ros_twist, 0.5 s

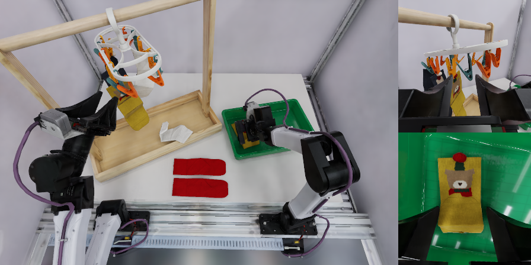R 374 -195 24, 59 21 -78, 35 -94 1, 86. L 224 255 453, 81 -32 49, -37 -93 0, 39. Camera -121 8 864, 51 2 -86, 2 -100 -1

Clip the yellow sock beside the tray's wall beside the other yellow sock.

right_twist: {linear: {x: 0.042, y: 0.015, z: 0.003}, angular: {x: 0.01, y: -0.04, z: 0.01}}
right_gripper: {position: 0.087}
left_twist: {linear: {x: 0.000, y: 0.000, z: 0.000}, angular: {x: 0.00, y: 0.00, z: 0.00}}
left_gripper: {position: 0.039}
